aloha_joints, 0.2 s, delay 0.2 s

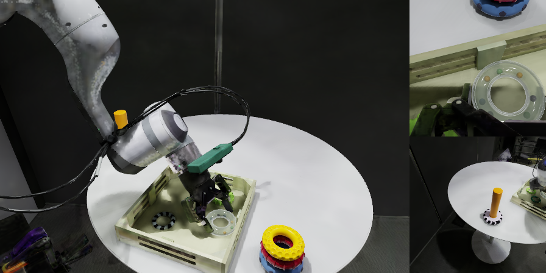R joints 28 44 -33 -120 -47 154 -50, 555 -156 19, 7 -66 -75, -99 -12 2, 88. Camera 175 -487 548, 61 63 -48, 72 -70 0
[0.489, 0.771, -0.576, -2.100, -0.816, 2.692, -0.868, 1.00]

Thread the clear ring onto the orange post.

[0.463, 0.774, -0.564, -2.100, -0.821, 2.728, -0.876, 0.54]
